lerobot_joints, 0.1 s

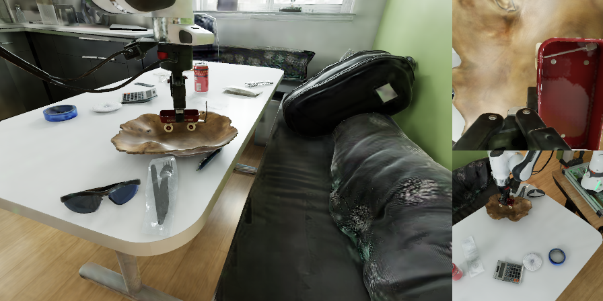R joints -14 33 9 -110 -9 142 37, 617 -54 91, -3 -1 -100, 60 80 -3, 51. Camera 264 -505 322, 66 55 -51, 65 -76 3
{"j1.pos": -13.7, "j2.pos": 32.7, "j3.pos": 9.5, "j4.pos": -109.6, "j5.pos": -8.5, "j6.pos": 142.3, "j7.pos": 37.1, "grip.pos": 58}

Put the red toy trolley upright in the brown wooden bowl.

{"j1.pos": -14.2, "j2.pos": 34.2, "j3.pos": 9.5, "j4.pos": -109.3, "j5.pos": -8.3, "j6.pos": 145.2, "j7.pos": 36.9, "grip.pos": 12}
